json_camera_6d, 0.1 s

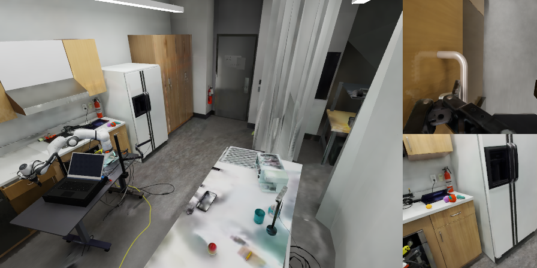R -1809 557 2091, -18 69 70, 87 45 -22, 88. Camera 1543, 0 -88 -48
{"arm": {"position": [-1.809, 0.557, 2.091], "rotation": [0.466, -0.568, 0.679, 0.866, 0.450, -0.218], "gripper": 0.088}}

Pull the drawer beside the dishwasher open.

{"arm": {"position": [-1.750, 0.567, 2.069], "rotation": [0.487, -0.587, 0.647, 0.859, 0.458, -0.231], "gripper": 0.088}}
